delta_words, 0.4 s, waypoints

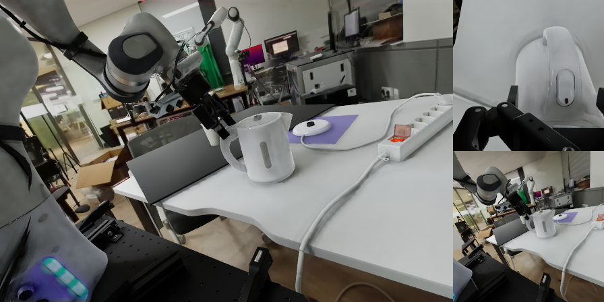R -37 159 570, 40 91 -9, 23 0 97, 85. Camera 307, -10 34 93, 96 29 0

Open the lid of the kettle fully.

R left 1 up 43 away 6 tipnear 3 ccw 10 tipleft 1 open 3
